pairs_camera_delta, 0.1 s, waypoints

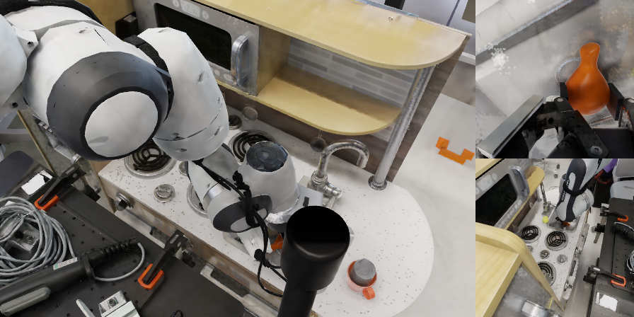R 116 190 960, 19 58 80, -46 -67 59, 43. Camera 812, 0 -63 -77

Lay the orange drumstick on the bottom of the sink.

position x=+2 y=+5 z=+0 rotation rx=+0.6 ry=+0.1 rz=+1.1 grip=+16
